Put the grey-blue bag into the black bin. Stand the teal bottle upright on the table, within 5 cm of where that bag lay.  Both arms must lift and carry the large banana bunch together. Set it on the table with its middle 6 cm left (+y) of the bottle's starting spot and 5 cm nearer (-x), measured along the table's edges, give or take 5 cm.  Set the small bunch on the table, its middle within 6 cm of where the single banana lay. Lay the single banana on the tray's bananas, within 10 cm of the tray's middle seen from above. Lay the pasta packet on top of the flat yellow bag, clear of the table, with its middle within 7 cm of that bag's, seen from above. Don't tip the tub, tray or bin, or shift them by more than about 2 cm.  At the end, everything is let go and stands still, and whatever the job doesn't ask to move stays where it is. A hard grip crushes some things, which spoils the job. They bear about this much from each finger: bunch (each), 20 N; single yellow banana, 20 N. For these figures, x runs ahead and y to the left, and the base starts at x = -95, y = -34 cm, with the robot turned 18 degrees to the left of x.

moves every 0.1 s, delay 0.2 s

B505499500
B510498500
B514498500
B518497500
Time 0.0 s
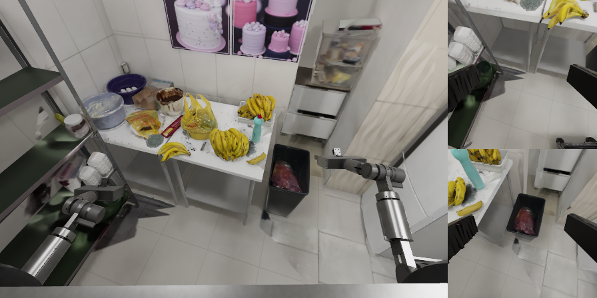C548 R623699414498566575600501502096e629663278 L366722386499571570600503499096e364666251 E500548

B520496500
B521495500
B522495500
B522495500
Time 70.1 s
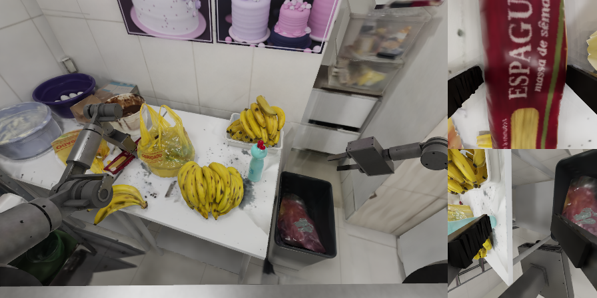C548 R612671383440572535572568483065e701625289 L387700421510598518588499452084e389638329 E500548

L500501500500500500482
L500501500500500500482
L500500500500500500491
L500500500500500500491
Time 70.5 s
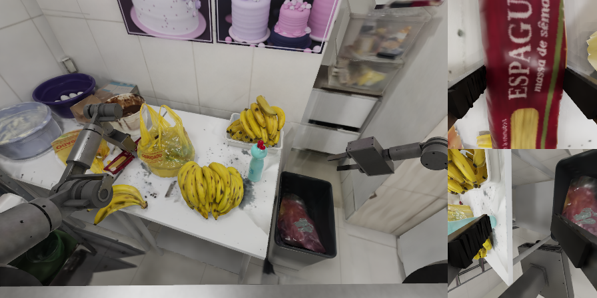C548 R612671383440572535572568483065e701625289 L387700421510598518588499452073e389638329 E500548

L500499500500500500491
L500497500
L500491499
L500487498
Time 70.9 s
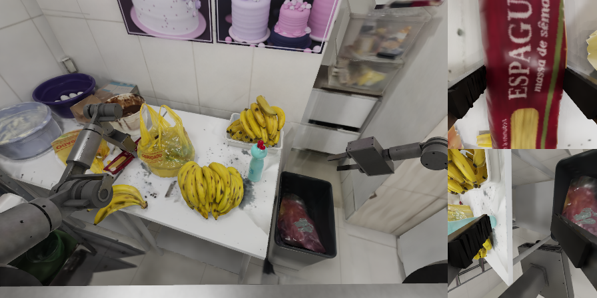C548 R612671383440572535572568483065e701625289 L387700421510598518588499452073e389638329 E500548

L500486499
L501486499
L501486498
L500487498
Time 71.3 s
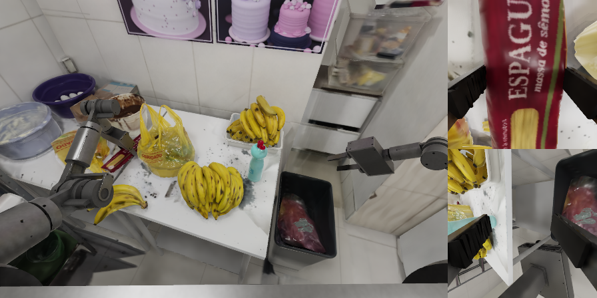C548 R612671383440572535572568483065e701625289 L387694420511598518588499452073e390638329 E500548

L500487499
L501490499
L501490499
L501487498
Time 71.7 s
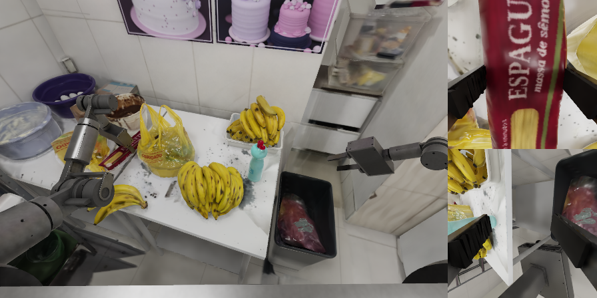C548 R612671383440572535572568483065e701625289 L387689419511598518588499452073e391637330 E500548

L500486499
L500486499
L501486498
L501487498
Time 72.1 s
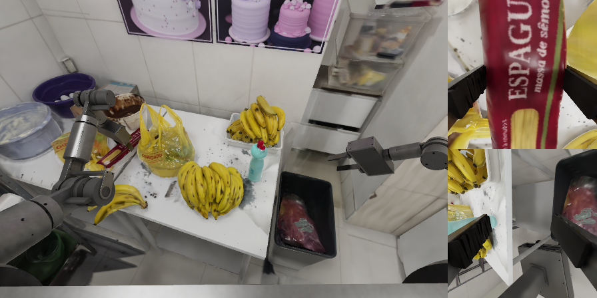C548 R612671383440572535572568483065e701625289 L387683418511598518588499452073e391636331 E500548

L501487499
L500490499
L500489499
L501487499
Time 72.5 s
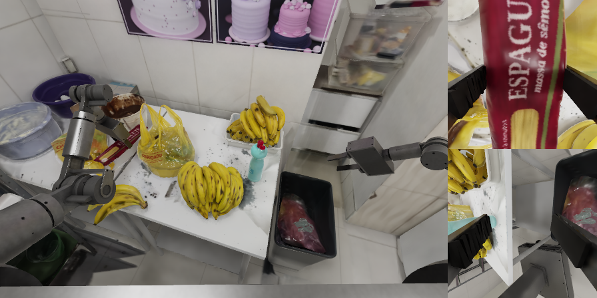C548 R612671383440572535572568483065e701625289 L387678417511598518588499452073e392635331 E500548

L501486499
L500486498
L500486498
L501487498
